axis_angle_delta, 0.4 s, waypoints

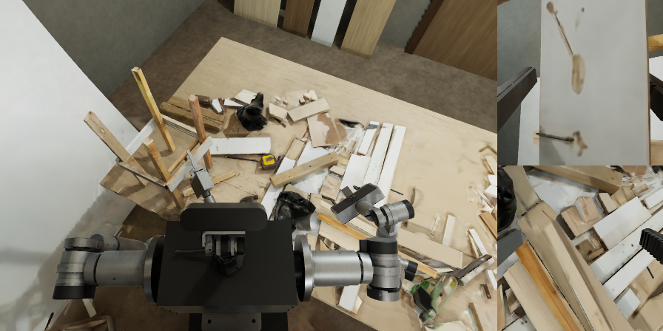R 318 -410 271, 58 -2 -81, 45 -82 35, 92. L 510 205 236, 83 46 30, 17 31 -94, 73. Camera -144 -38 1314, 49 -1 -87, -1 -100 1

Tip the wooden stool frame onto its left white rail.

right position: 0.0 0.0 0.0; rotation: -0.87 0.49 0.10 0.1
left position: 0.6 0.4 0.3; rotation: 0.11 0.30 -0.95 0.1; gripper: 7.2
